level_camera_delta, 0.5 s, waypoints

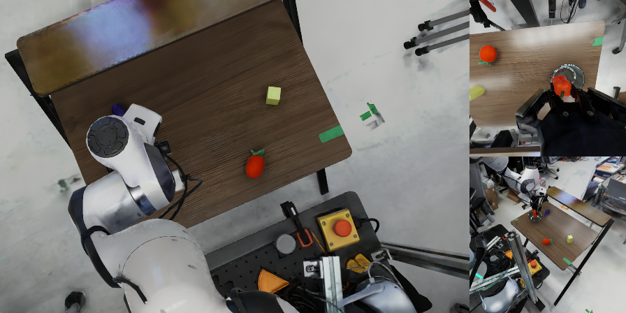R -200 1201 137, 1 100 0, -94 1 -35, 41. Camera 1317, 0 99 13, 100 0 0

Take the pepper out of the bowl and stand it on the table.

R606522501500530501461
